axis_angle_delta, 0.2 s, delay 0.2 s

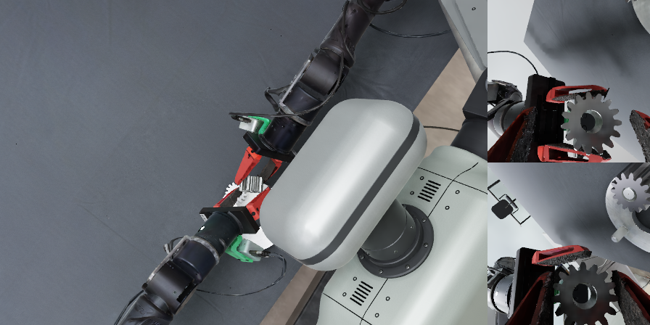R 248 -3 131, 2 87 -49, -61 -37 -70, 42. L 238 15 137, -2 -88 -47, 61 36 -71, 68. Camera 166 137 1205, 10 -14 -98, -81 -59 0

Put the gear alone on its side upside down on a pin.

right position: -0.4 0.3 0.4; rotation: 0.79 -0.08 0.61 1.0; gripper: 0.0
left position: 0.0 -0.1 -0.1; rotation: 0.82 0.48 0.30 0.5; gripper: 6.8
